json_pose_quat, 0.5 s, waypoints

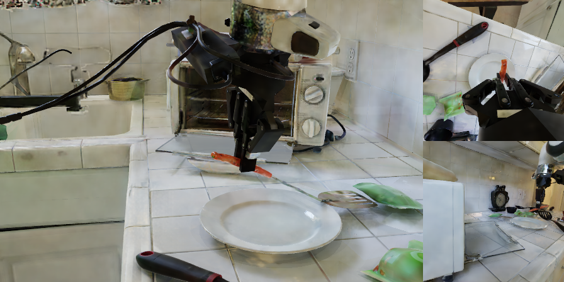R 495 -120 120, 0 22 -98, 13 97 22, 17. Camera 172 -631 330, 45 85 -29, 88 -47 0
{"arm": {"position": [0.495, -0.120, 0.120], "rotation": [0.009, -0.067, -0.992, -0.110], "gripper": 0.017}}

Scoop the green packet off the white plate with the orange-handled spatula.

{"arm": {"position": [0.535, -0.098, 0.135], "rotation": [0.065, -0.131, -0.983, -0.114], "gripper": 0.000}}
